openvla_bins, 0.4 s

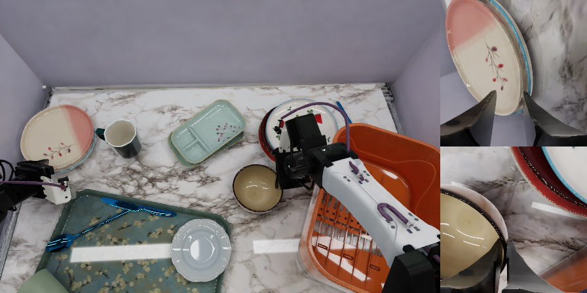R 157 95 756, -23 15 96, 96 -12 25, 6. L -467 59 778, 29 -33 90, 1 94 34, 32. Camera 772, 0 -45 -89

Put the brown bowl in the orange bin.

111 118 103 126 129 129 0 128 128 128 128 128 128 90
